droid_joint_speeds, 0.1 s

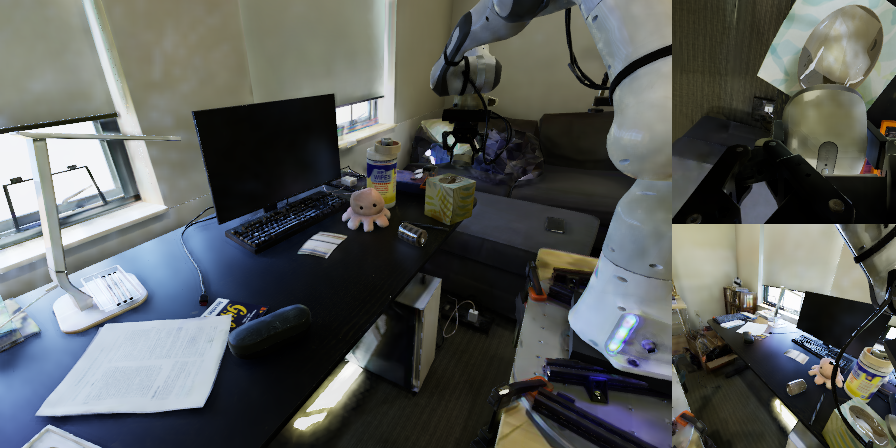R joints -32 37 -25 -95 19 128 21, 406 -551 178, -1 -1 -100, 100 10 -1, 63. Camera 144 607 510, 50 -75 -44, -84 -54 -5

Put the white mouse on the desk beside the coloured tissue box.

[-0.20, 0.25, 0.00, 0.42, 0.06, -0.16, 0.07, 0.74]
